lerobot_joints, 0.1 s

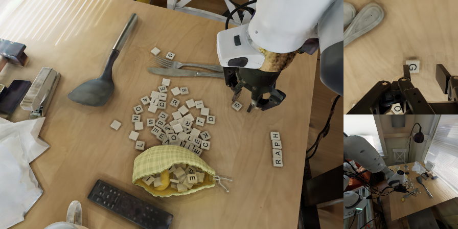R joints -18 21 6 -139 -7 159 -56, 477 -87 33, -1 1 -100, -78 63 1, 39. Camera 620 214 539, 4 -45 -89, -100 -7 -1
{"j1.pos": -17.9, "j2.pos": 20.9, "j3.pos": 6.2, "j4.pos": -138.7, "j5.pos": -6.9, "j6.pos": 159.1, "j7.pos": -56.1, "grip.pos": 44}

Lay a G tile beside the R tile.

{"j1.pos": -16.8, "j2.pos": 23.5, "j3.pos": 4.5, "j4.pos": -137.3, "j5.pos": -8.0, "j6.pos": 160.7, "j7.pos": -54.0, "grip.pos": 45}
